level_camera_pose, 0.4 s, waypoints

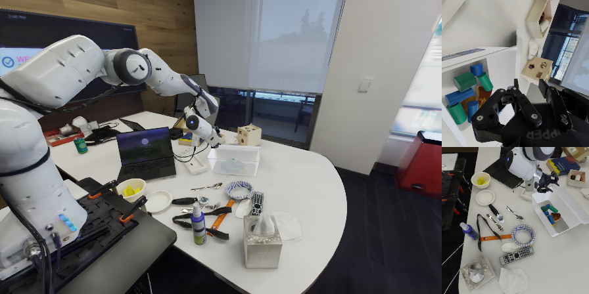R -19 476 1020, 34 61 72, 11 -78 61, 45. Camera 654, -1 46 89, 100 2 0
R495619505534561572511422561045

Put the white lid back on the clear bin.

R499631513534561572511422561046
